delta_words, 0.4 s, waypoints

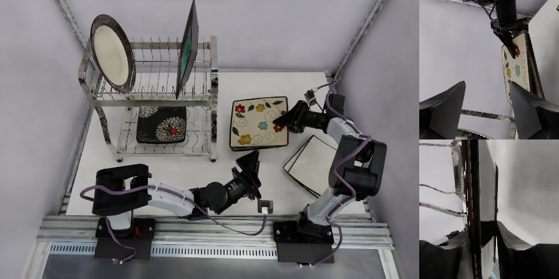R 251 815 542, -78 39 49, 46 89 1, 22. L 143 731 344, 82 -9 57, 16 98 -9, 59. Camera 968, 0 87 50, 100 0 0

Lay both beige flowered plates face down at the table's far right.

R right 12 up 52 away 12 tipright 24 close 22 L left 4 down 16 near 24 tipaway 4 cw 9 tipleft 9 close 1
